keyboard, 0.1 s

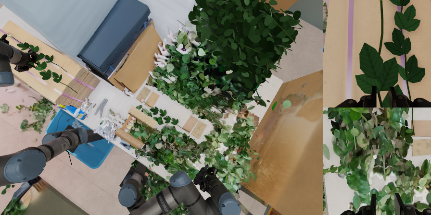R 244 865 -272, 0 100 6, 57 -5 82, 30. L -735 806 349, -22 96 14, 56 0 83, 21. Camera 1186, 0 99 12, 100 0 0

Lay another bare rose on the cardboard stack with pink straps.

L> a23 f2 w16 x1
